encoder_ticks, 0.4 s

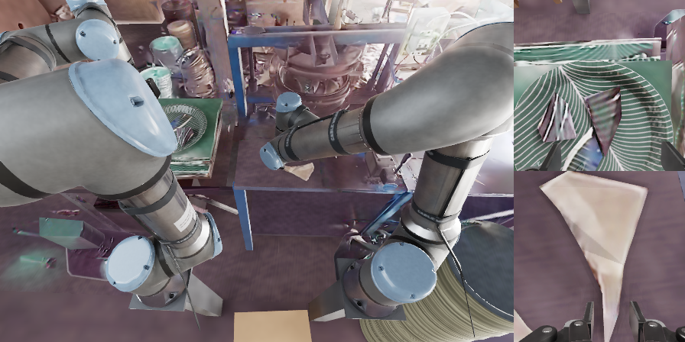R joints -47 -109 -120 -42 90 152, 454 -70 2, 0 -1 -100, -95 33 0, 35. L joints -62 -89 -99 -82 90 209, 483 418 263, 0 -1 -100, 2 100 -1, 87. Camera -130 -6 760, 58 5 -81, 4 -100 -3
1513,810,687,1575,3071,3774,35,1347,1038,917,1115,3070,4426,87

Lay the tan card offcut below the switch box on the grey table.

1513,801,683,1586,3070,3775,36,1347,1038,917,1115,3070,4426,88
